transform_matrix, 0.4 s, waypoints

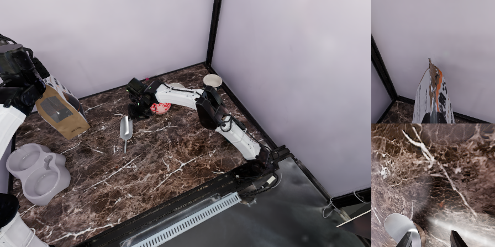R 453 8 56, 21 51 -83, 6 -86 -51, 43. L 559 277 386, 93 29 -21, 30 -95 1, 9. Camera -107 -3 779, 50 -24 -83, -42 -91 1
right matrix: 0.976 0.061 0.209 0.453 -0.056 -0.859 0.509 0.008 0.210 -0.509 -0.835 0.056; gripper: 0.043
left matrix: 0.199 0.302 0.932 0.559 0.072 -0.953 0.294 0.277 0.977 0.009 -0.211 0.386; gripper: 0.009

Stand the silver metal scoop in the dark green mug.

right matrix: 0.977 0.074 0.198 0.449 -0.042 -0.849 0.526 0.017 0.207 -0.523 -0.827 0.056; gripper: 0.044
left matrix: 0.278 0.330 0.902 0.566 0.044 -0.943 0.331 0.272 0.960 -0.052 -0.276 0.335; gripper: 0.000
